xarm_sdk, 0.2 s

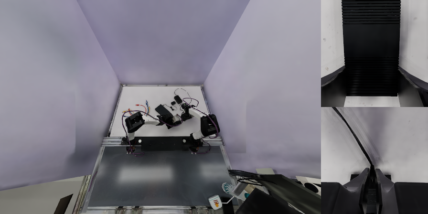R 216 -233 25, 4 -14 -99, -95 -31 0, 7. L 177 -101 18, 20 -63 -75, -95 -30 0, 65. Camera -171 11 954, 52 0 -86, -1 -100 -1
right.set_servo_cartesian([216.1, -232.8, 24.7, 179.7, -8.3, -71.8])
right.set_gripper_position(68)
left.set_servo_cartesian([177.1, -100.9, 18.3, 179.9, -41.3, -72.4])
left.set_gripper_position(614)

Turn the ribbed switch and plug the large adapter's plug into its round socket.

right.set_servo_cartesian([214.4, -230.7, 28.0, 179.7, -6.3, -71.5])
right.set_gripper_position(0)
left.set_gripper_position(473)
